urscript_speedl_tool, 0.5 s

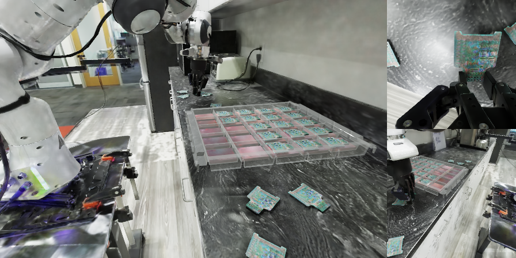R 7 264 920, -10 99 -3, 57 3 -82, 29. Camera 324, -2 45 89, 100 3 0

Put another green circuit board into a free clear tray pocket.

speedl(in_tool([-0.015, 0.210, -0.001, 0.16, 0.01, 1.52]), a=5)
rq_move(255)
